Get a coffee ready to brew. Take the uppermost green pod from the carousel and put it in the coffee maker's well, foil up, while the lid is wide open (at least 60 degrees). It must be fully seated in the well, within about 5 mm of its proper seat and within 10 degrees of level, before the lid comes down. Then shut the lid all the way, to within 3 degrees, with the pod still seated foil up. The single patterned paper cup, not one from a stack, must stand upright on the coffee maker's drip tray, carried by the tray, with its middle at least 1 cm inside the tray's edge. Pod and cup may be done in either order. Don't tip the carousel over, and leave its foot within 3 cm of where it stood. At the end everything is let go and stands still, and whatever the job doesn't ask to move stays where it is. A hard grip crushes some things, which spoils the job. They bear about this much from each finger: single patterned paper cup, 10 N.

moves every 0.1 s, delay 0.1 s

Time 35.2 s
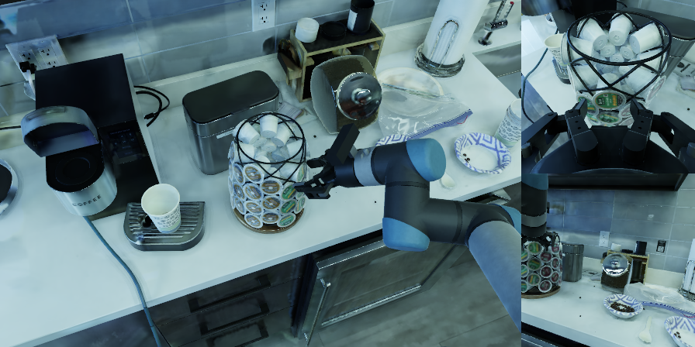C554 R524693389434566535548500588064

hold
R501500500500500500460
R501500500500500500460
R501500500500500500460
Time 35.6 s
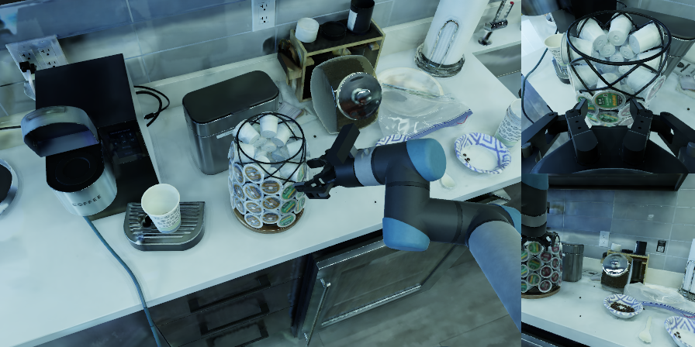C554 R524693389434566535548500588046

R500500500500500500460
R500500500500500500460
R500500500500500500460
R500500500500500500460
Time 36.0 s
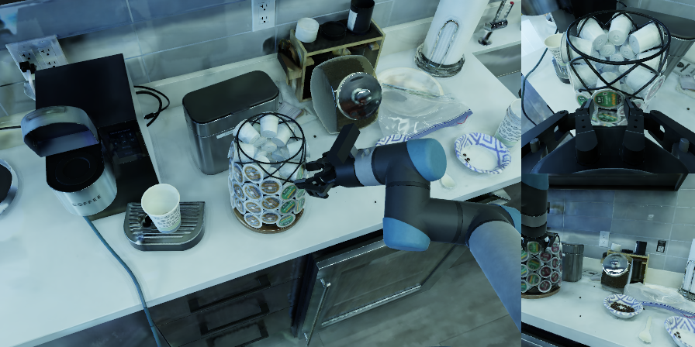C554 R524693389434566535548500588044

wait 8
R505499497
R510498494
R511498494
R511498494
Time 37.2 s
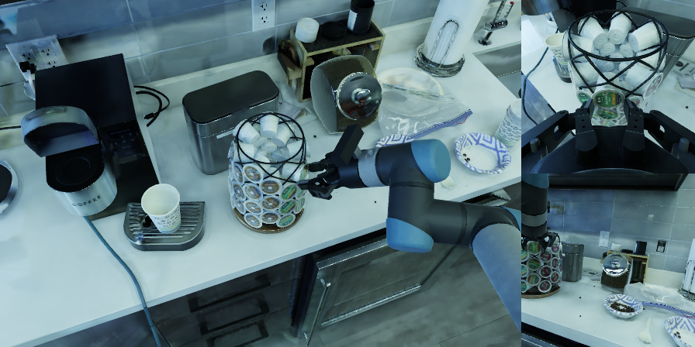C554 R527693388434566536548500588044

R512498494
R511498494
R510499494
R510499493
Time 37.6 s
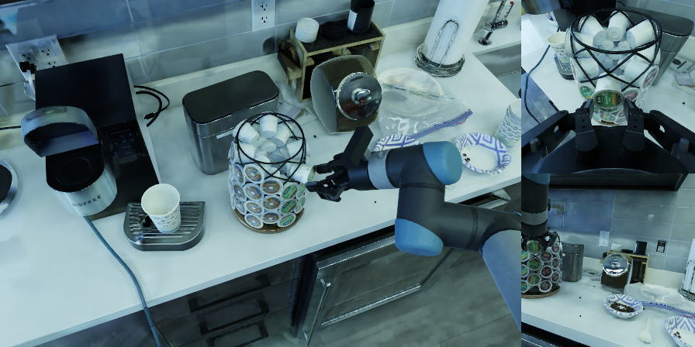C554 R531692386434566536548500588044

R511499493
R510498494
R509497494
R508497494
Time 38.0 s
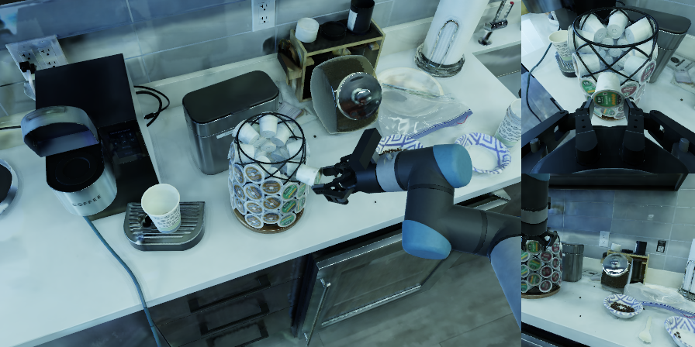C554 R534691384434566536548500588044

R507497495
R508494495
R509490495
R507490496
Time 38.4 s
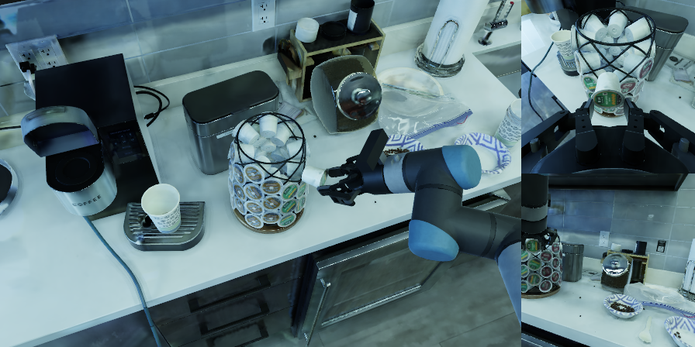C554 R537689382434566535548500588044

R506489497
R506488497
R505489498
R503494499
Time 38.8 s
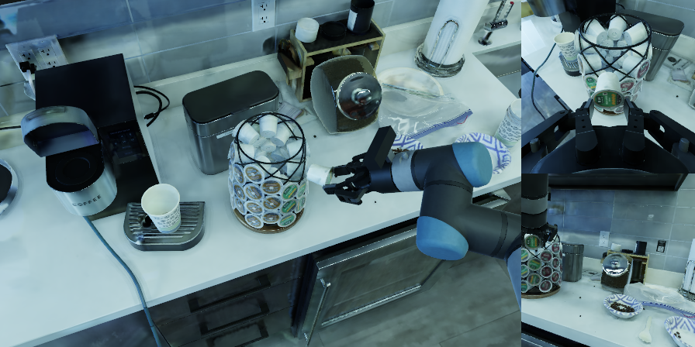C554 R539686381434566535548501588044

R501498500
R501498501
R500498501
hold
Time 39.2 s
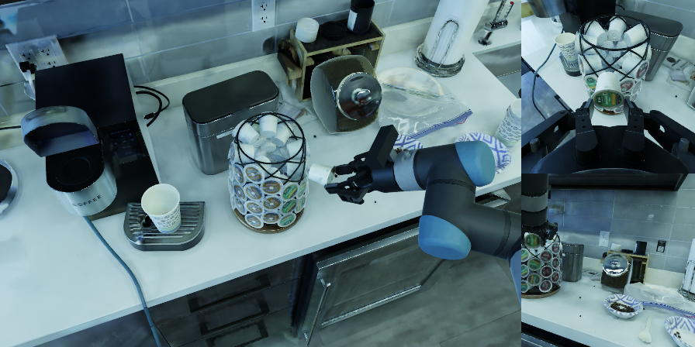C554 R540685381434566535548500588044

hold
hold
R495498495503496495490
R484494482511486484490
R472486467522475470490
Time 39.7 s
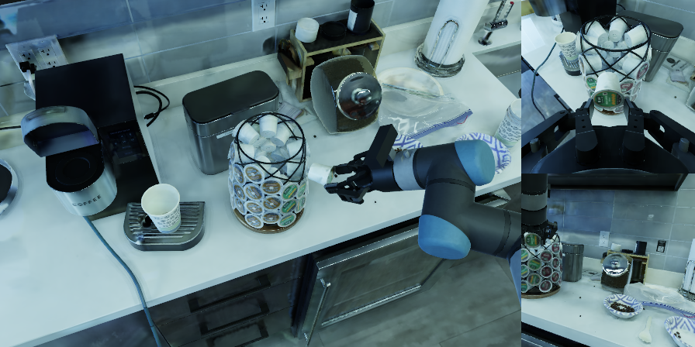C554 R538685379437569535543494590044

R467477455530466460490
R471469453533465458490
R479467457530469463490
R488474471521479476490
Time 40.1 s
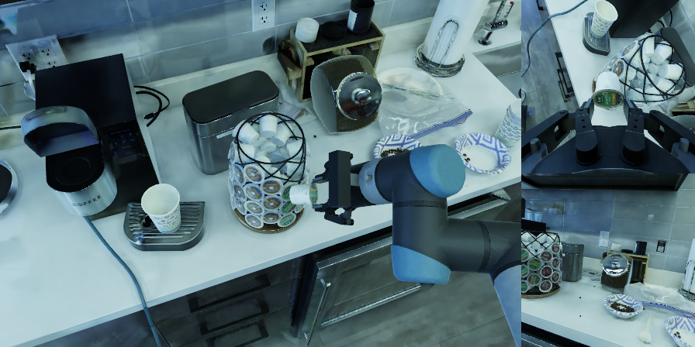C554 R527675363459581542489450586044

R495487486510490489490
R499496497503497497490
hold
hold
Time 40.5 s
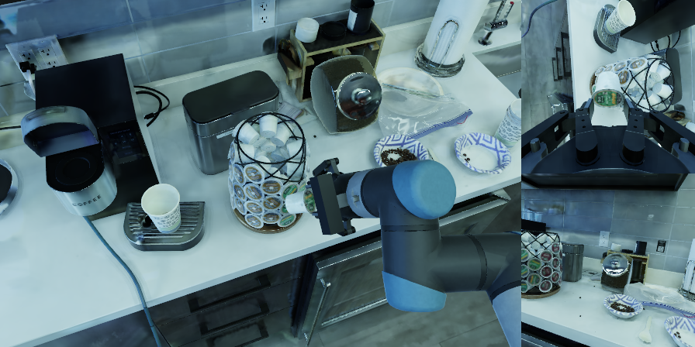C554 R526672360463581546477444580044

hold
R497498502501498498490
R489492509504493494490
R476483520507484487490
R460476530511476480490
R441471537515470475490
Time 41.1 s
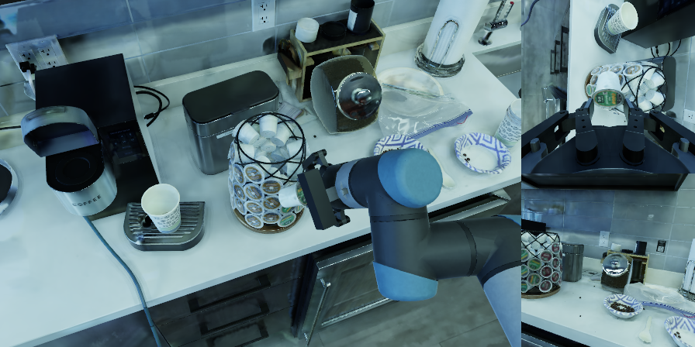C554 R519666365467582546457443570044

R420470539518465472490
R399471536520462470490
R381475527522460468490
R366480513524461469490
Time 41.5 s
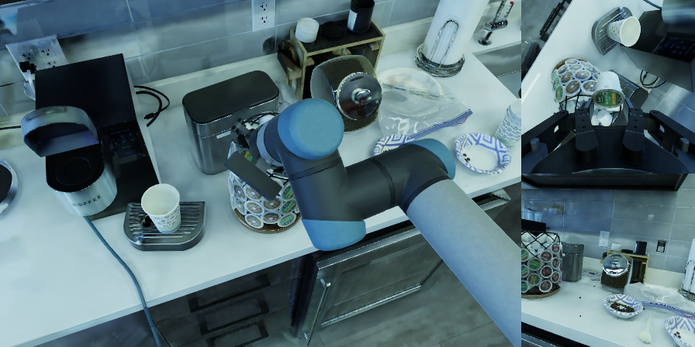C554 R485656378475581553414456526044

R359486495525463471490
R360492478524466473490
R371498464522470476490
R390502457518475480490
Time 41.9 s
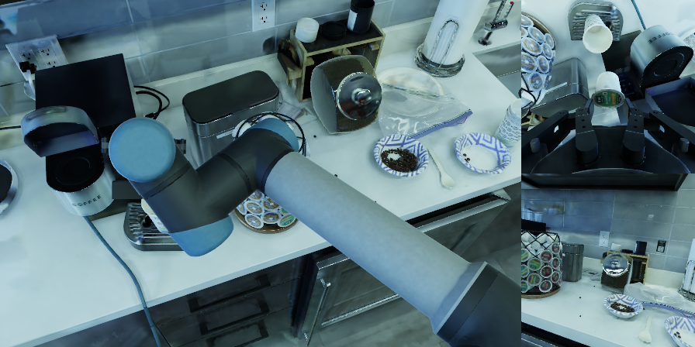C554 R436651373475571566404489476044

R416504459514482486490
R448504471509489492490
R477504487504495496490
R494503497
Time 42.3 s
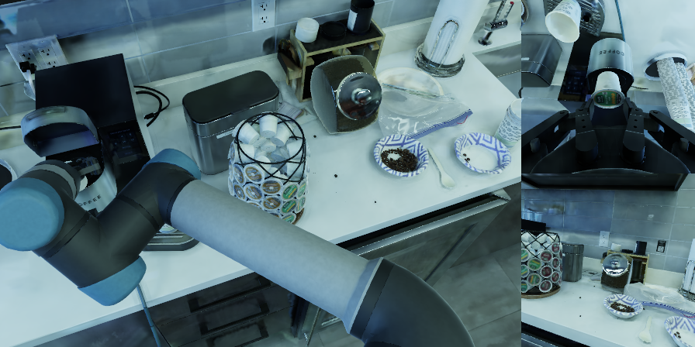C554 R413652361472565570409505459044

R499502501
R499503501
R499503501
R499503501
R500503501
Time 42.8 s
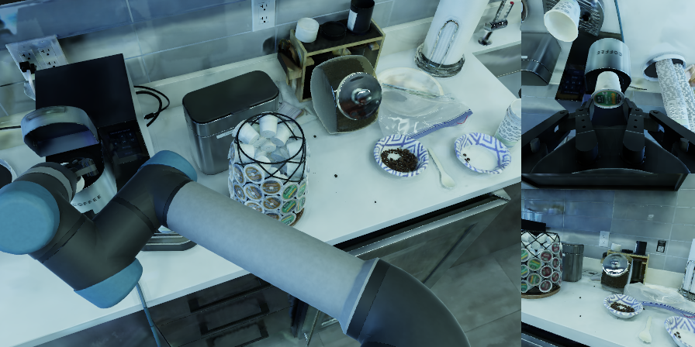C554 R413652361472566570409506459044

hold
hold
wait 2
R499502506
R497504511500500501490
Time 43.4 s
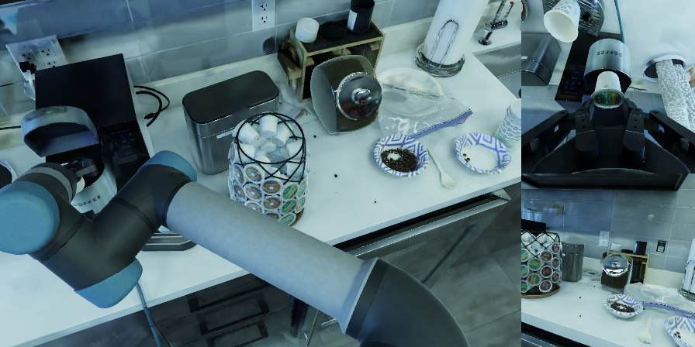C554 R413652362473566570409506459044

R497503510
R496503510
R496503512
R496502512500500501490
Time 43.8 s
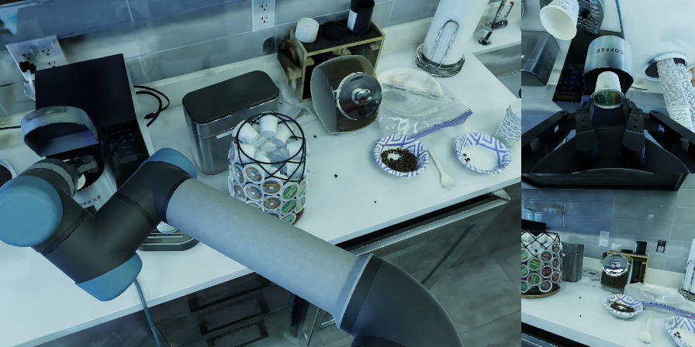C554 R411654366472566570409505459044

R496502511
R496502512499500502490
R496502511
R497502511
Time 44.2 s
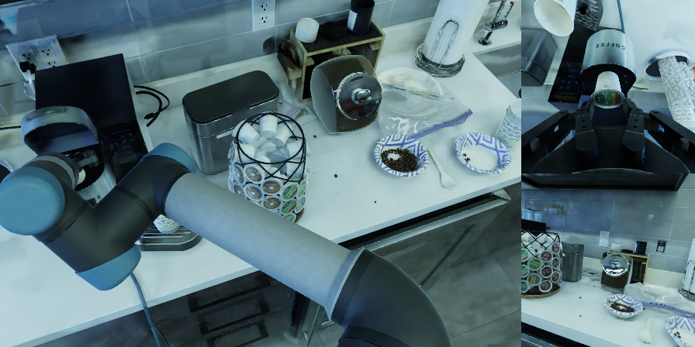C554 R410656370471566569409504459044

R496503512
R497503511
R496503510
R497504509
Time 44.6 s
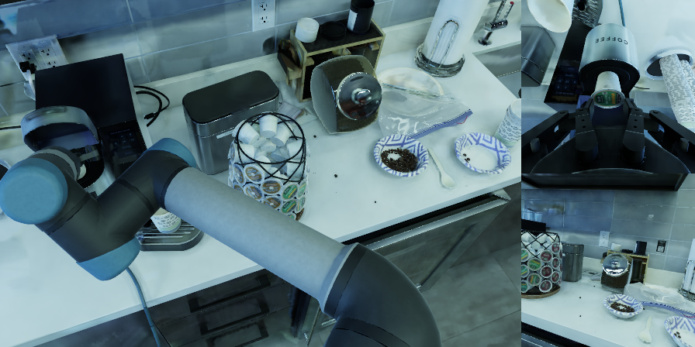C554 R409657373471566569409504459044

R497504508
R498504506499499500490
R498505505
R498506506
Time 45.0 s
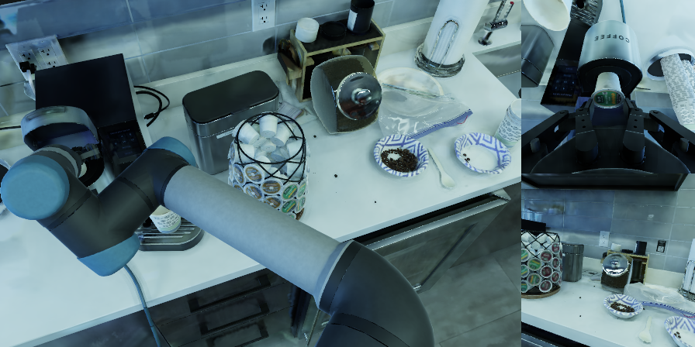C554 R408659376471567568409503458044

R499504504
R499505503498500500490
R499505502497500500490
R499507503497500499490
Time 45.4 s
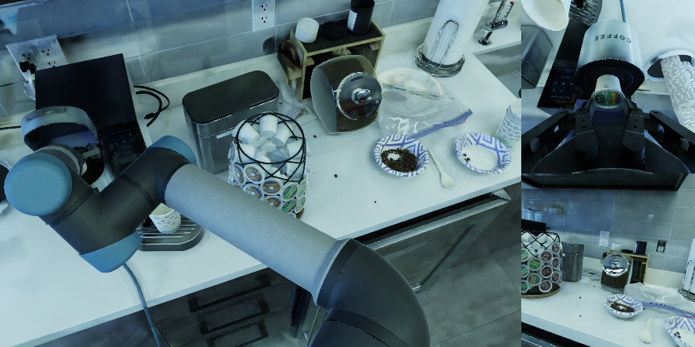C554 R408661377471568567409503458044

R499505502498500499490
R499504502
R499503502498501500490
R499504502497501500490
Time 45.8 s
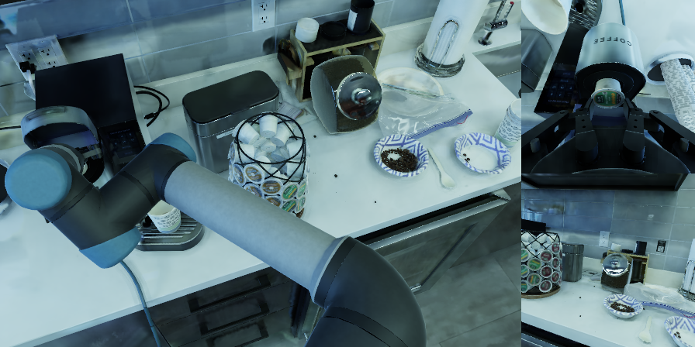C554 R408663378472570566409503458044

R499504502496500499490
R499504501497500499490
R499503501
R499503501498500500490
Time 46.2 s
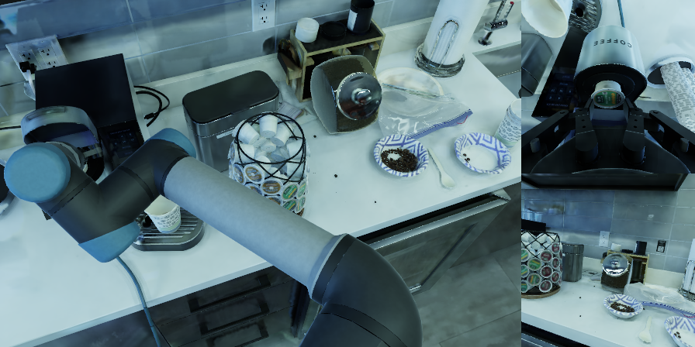C554 R407665378473573563409502458044

hold
R499502500498500500490
R499502500498500500490
R499503500497500499490
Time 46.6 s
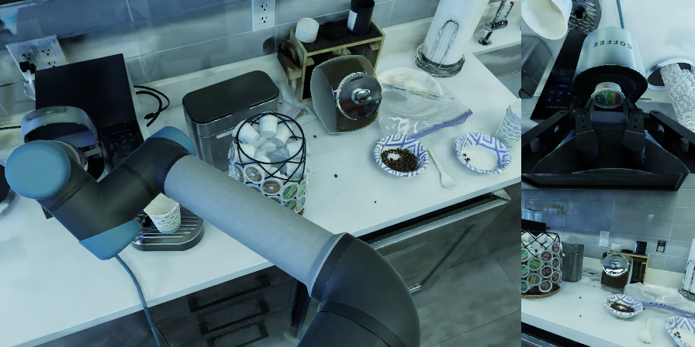C554 R407666378473574562409502458044

R499502501
R499502501498500499490
R499502501498500500490
R499502501497500500490
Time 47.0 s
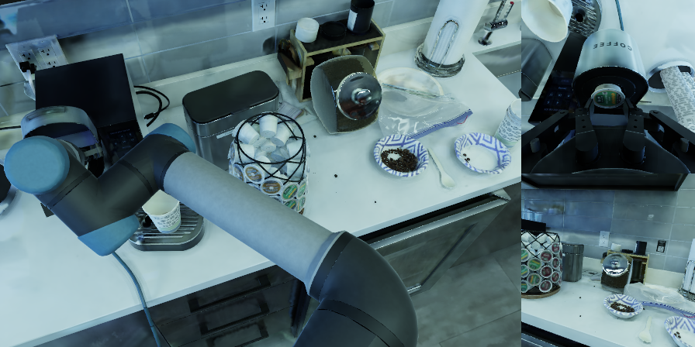C554 R407667379474576559409502458044

R499502501497500500490
R499501500
hold
hold
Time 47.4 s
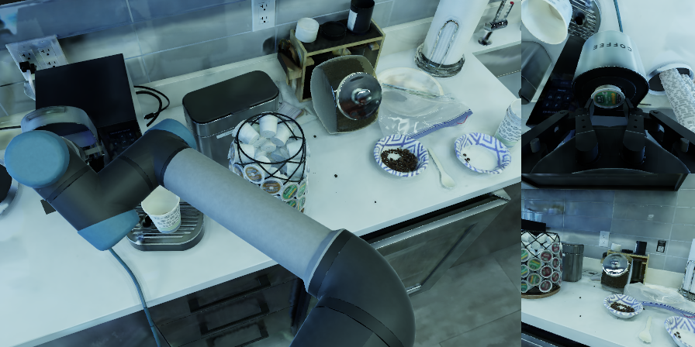C554 R407667379474578558409501458044

hold
hold
R500500500500500500519
R500500500500500500519
R500500500500500500519
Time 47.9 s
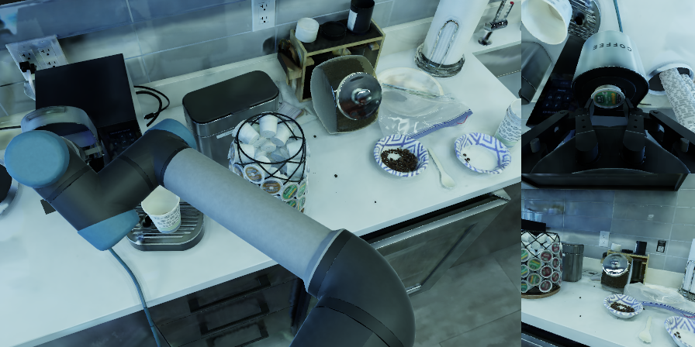C554 R407667379474578558409501458049

R500500500500500500513
hold
hold
hold
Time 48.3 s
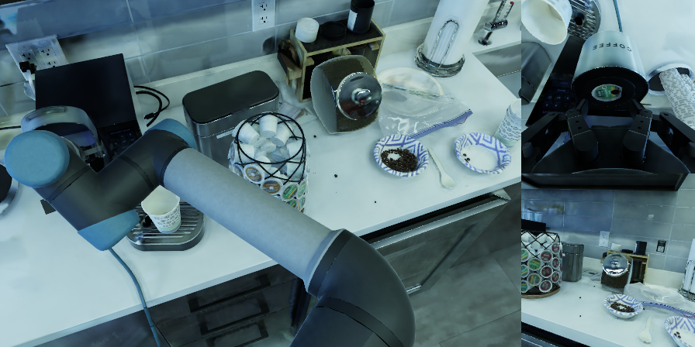C554 R407667379474578558409501458062

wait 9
R500488495503499501500
R501458482510497505500
R505421465520494510500
R513398451525493514500
R520401449524494514500
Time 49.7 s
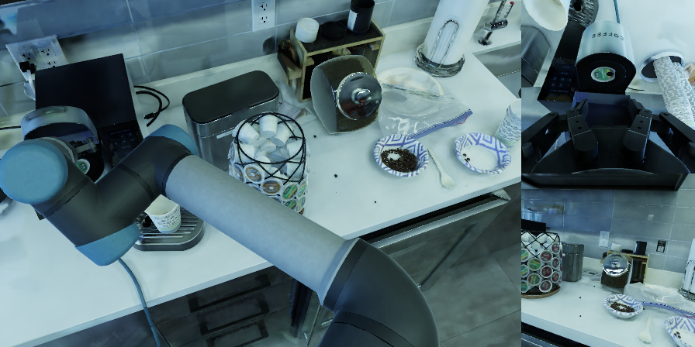C554 R409645369463562570412501453062

R520429460517497511500
R512465479508498505500
R504490493502499502500
R501498498
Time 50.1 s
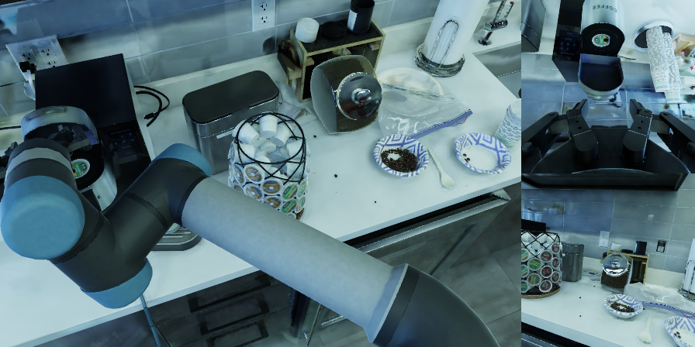C554 R413628360456548576413500450062

R501498499
R502498499
R502498499
R501498499
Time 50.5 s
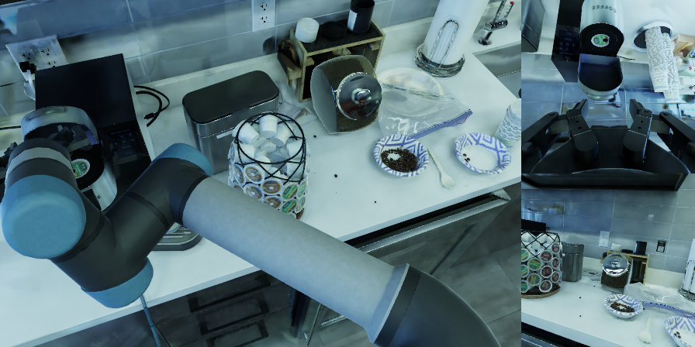C554 R413628359456547576414500450062

hold
hold
R497499508
R488498529
R479498554
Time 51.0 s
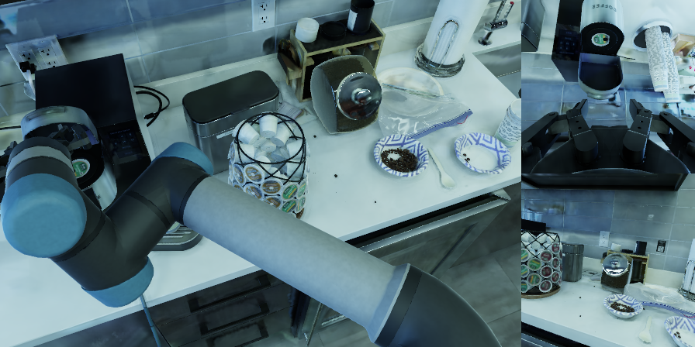C554 R412627362455547576414499450062

R475500570
R479503569
R486504551
R494504526
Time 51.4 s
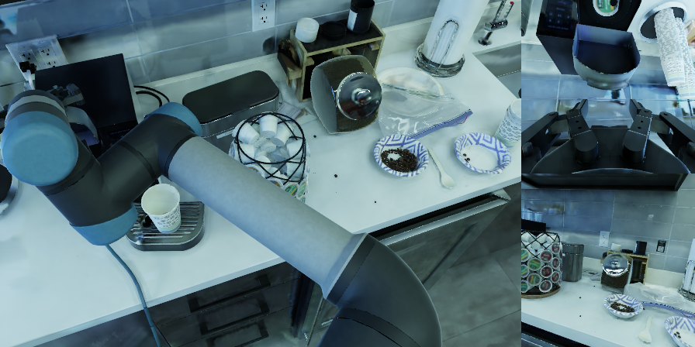C554 R405626386455547576414499450062

R498504508
R499504501
R499503501
R499503501
R499502501
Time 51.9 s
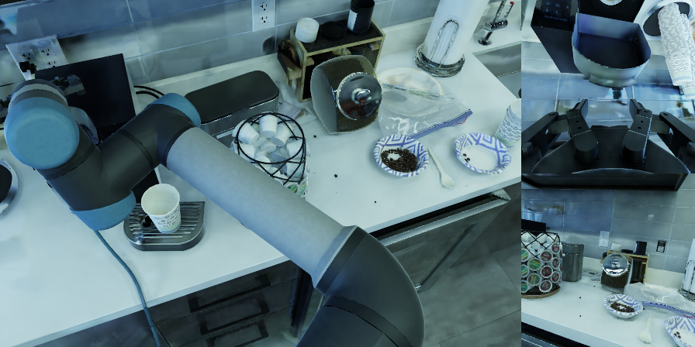C554 R404627387455547576414499450062

hold
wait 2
R500506500
R500512501
R500512501
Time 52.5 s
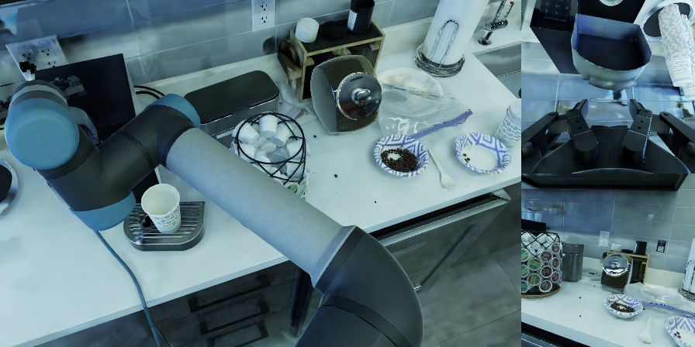C554 R404629388456547576414500450062

R500511500
R500513499
R500513499
R502511496
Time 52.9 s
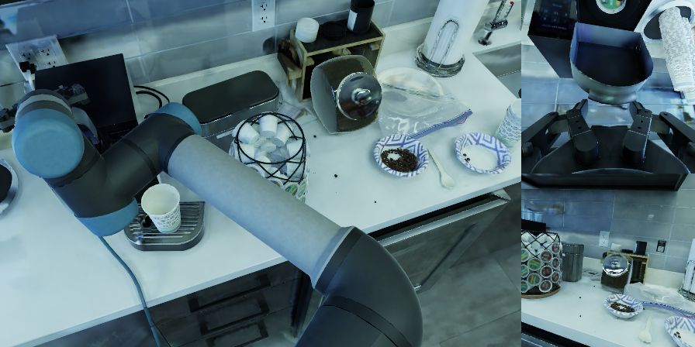C554 R404634388456547576414500450062

R503511493
R503511493
R502510492
R503509490
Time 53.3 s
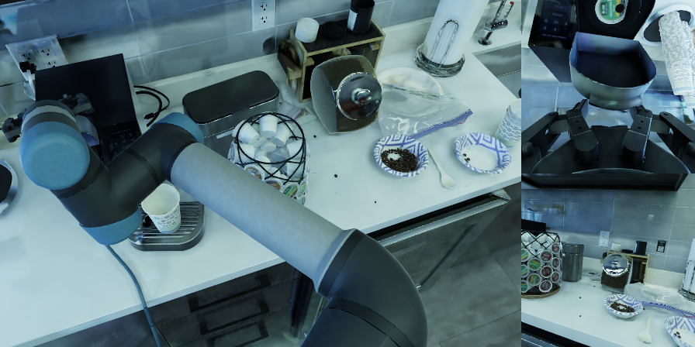C554 R405637386456547576414500450062

R503508490
R504507489
R504507488
R504506489
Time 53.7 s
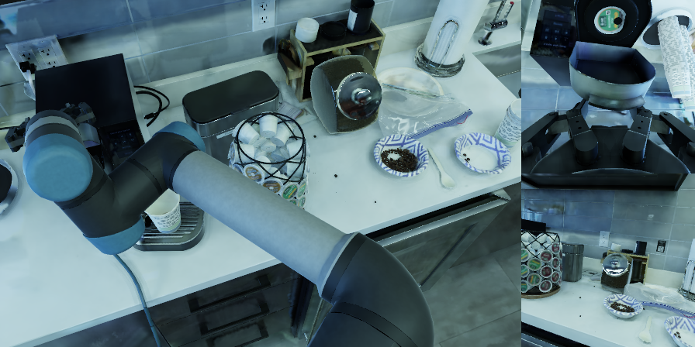C554 R406641383456547576414500450062

R504506489
R504506488
R503505488
R503505489
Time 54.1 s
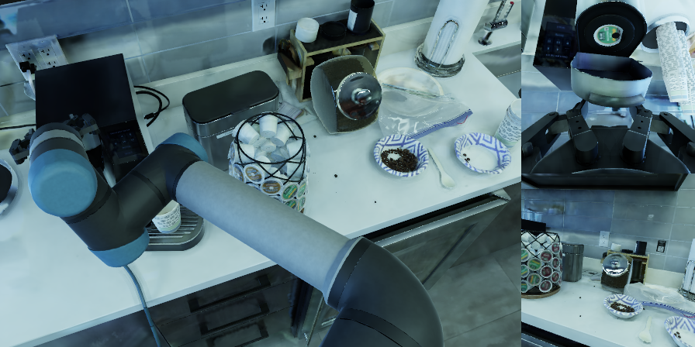C554 R407644380456548576414500450062

R504507488
R504506489
R503506490
R503507490
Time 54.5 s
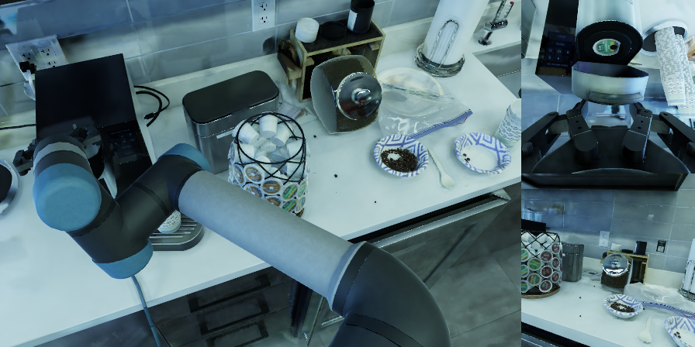C554 R408647377456548576414500450062

R503507491
R503507491
R502508492
R502508492
